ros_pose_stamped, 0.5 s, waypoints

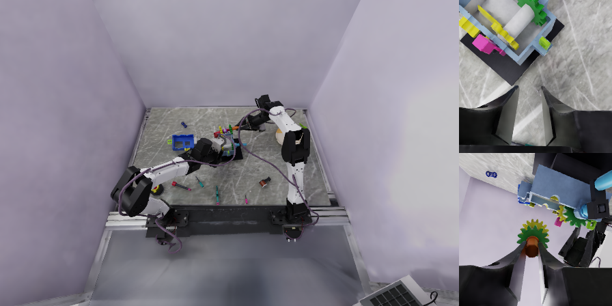R 445 -53 169, 5 73 -68, -92 -23 -31, 18. L 287 60 105, 57 -53 -63, -66 -75 3, 33. Camera -196 22 937, 53 -3 -85, -2 -100 2
right_pose: {position: {x: 0.4452, y: -0.0534, z: 0.1691}, orientation: {x: -0.756, y: 0.518, z: 0.203, w: 0.343}}
right_gripper: {position: 0.0178}
left_pose: {position: {x: 0.2872, y: 0.0603, z: 0.1054}, orientation: {x: 0.846, y: -0.311, z: 0.399, w: 0.166}}
left_gripper: {position: 0.0333}

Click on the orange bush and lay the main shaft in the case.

right_pose: {position: {x: 0.4301, y: -0.0532, z: 0.1500}, orientation: {x: -0.685, y: 0.588, z: 0.325, w: 0.283}}
right_gripper: {position: 0.0000}
left_pose: {position: {x: 0.3005, y: 0.0588, z: 0.1148}, orientation: {x: 0.835, y: -0.302, z: 0.433, w: 0.157}}
left_gripper: {position: 0.0341}
